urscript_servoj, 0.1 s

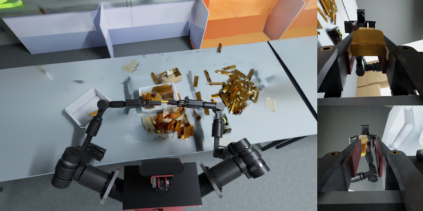R joints -82 95 128 -96 101 95 -3, 467 -89 273, 11 99 5, 27 2 -96, 21. L joints 51 93 -92 -84 -89 64 -13, 456 -15 287, -1 -100 -1, -27 -1 96, 26. Camera -120 15 1313, 48 -2 -88, -5 -100 0
servoj([-1.4261, 1.6625, 2.2264, -1.6674, 1.7628, 1.6531, -0.0440]) # right
rq_move(192) # right
servoj([0.8921, 1.6180, -1.6037, -1.4584, -1.5590, 1.1178, -0.2221]) # left
rq_move(179) # left

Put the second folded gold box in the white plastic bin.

servoj([-1.4552, 1.6613, 2.2054, -1.6900, 1.7838, 1.6154, -0.0457]) # right
rq_move(188) # right
servoj([0.8924, 1.6166, -1.6013, -1.4557, -1.5550, 1.1164, -0.2261]) # left
rq_move(190) # left
